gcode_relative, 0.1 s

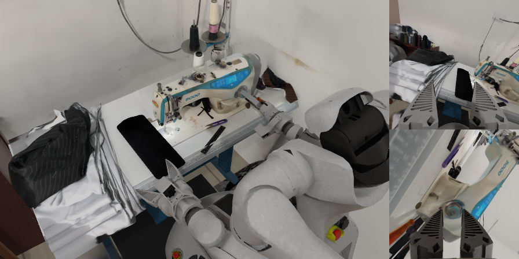R 535 -306 104, 100 0 -1, 0 57 82, 60. L 352 261 178, 93 0 -37, 12 -94 31, 119. Camera -185 477 1000, 56 -39 -73, -58 -81 -1

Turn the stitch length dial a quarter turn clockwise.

T1 G91 G1 X0.8 Y0.4 Z0.2 A0.2 B-0.2 C0.1 S54.5
T2 G91 G1 X0.0 Y0.0 Z0.0 A0.0 B0.0 C0.0 S118.8
